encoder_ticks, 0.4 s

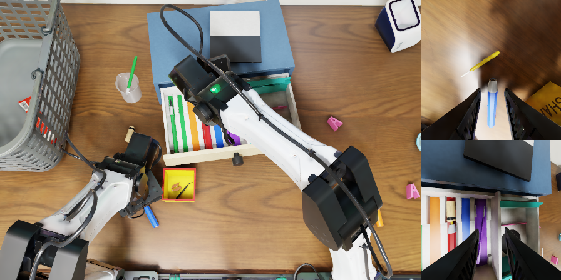R joints 41 120 101 -57 30 25, 397 -10 131, 49 -24 -84, 15 -93 35, 39. L joints -16 85 34 -38 -2 -48, 198 200 14, 3 3 -100, 53 -85 -1, 38. Camera 33 39 898, 33 0 -94, 0 -100 0
2513,3415,3202,1394,2384,2336,39,1864,3011,2439,1612,2029,1504,38

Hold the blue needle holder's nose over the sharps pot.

2276,3251,3041,1402,2275,2127,39,1864,3011,2439,1612,2029,1505,34
